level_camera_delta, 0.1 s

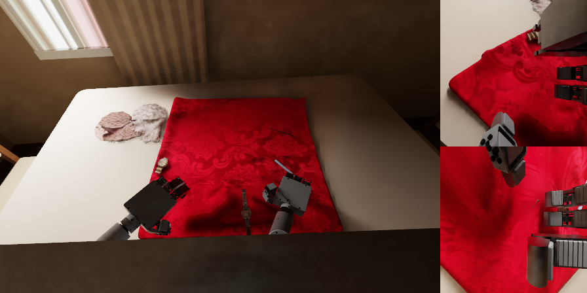R 223 698 310, -11 98 15, -87 -2 -49, 43, tips -59 -65 137, -69 -115 136, -45 -133 134, -6 -90 64. L -178 625 235, -7 100 3, 21 -1 98, 84, tips -58 67 139, -76 160 130, -55 188 129, -11 105 32. Base. Camera 718, -1 78 62, 100 2 0

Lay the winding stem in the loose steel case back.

R500500498500498500503t500500500i500500500m500500500r500500500 L500500500500500500502t500501500i500499500m500500500 B500500500
